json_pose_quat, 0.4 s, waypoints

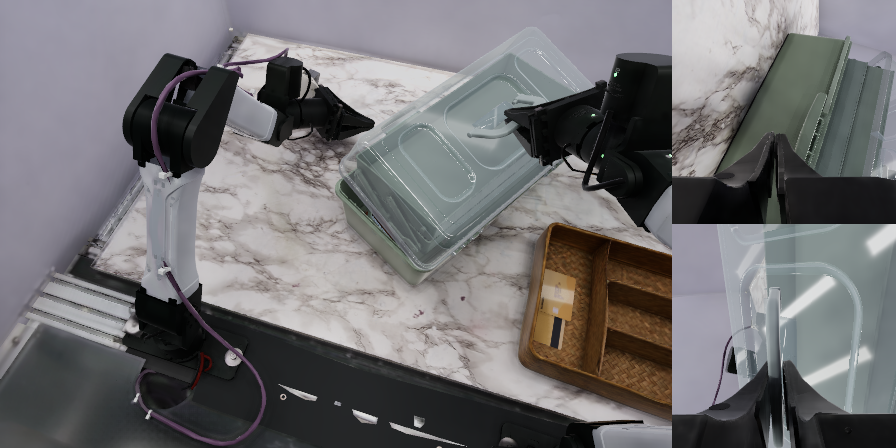R 399 -108 257, 81 37 -46, -29 -43 -85, 7. L 497 141 74, 63 -69 -35, 31 -19 93, 0. Camera -119 0 714, 49 16 -85, 30 -95 -1
{"right": {"position": [0.399, -0.108, 0.257], "rotation": [0.394, -0.775, 0.358, -0.340], "gripper": 0.007}, "left": {"position": [0.497, 0.141, 0.074], "rotation": [0.542, 0.749, 0.336, 0.178], "gripper": 0.000}}

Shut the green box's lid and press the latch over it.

{"right": {"position": [0.409, -0.090, 0.227], "rotation": [0.357, -0.797, 0.356, -0.333], "gripper": 0.000}, "left": {"position": [0.497, 0.140, 0.072], "rotation": [0.541, 0.750, 0.337, 0.176]}}
